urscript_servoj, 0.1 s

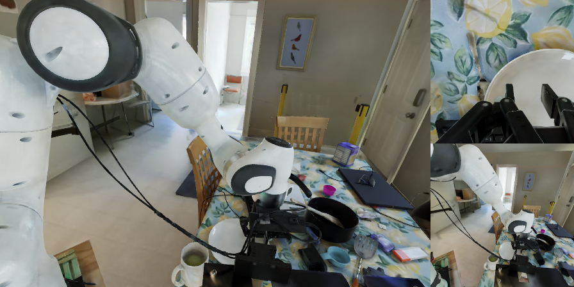R joints -6 16 -11 -128 5 144 -68, 523 -161 112, 0 -1 -100, -75 66 0, 33. Camera 91 -407 655, 61 67 -41, 76 -65 6
servoj([-0.0995, 0.2803, -0.1959, -2.2312, 0.0850, 2.5101, -1.1871])
rq_move(155)

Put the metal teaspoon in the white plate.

servoj([-0.1561, 0.3938, -0.1759, -2.1070, 0.1111, 2.4898, -1.3325])
rq_move(177)
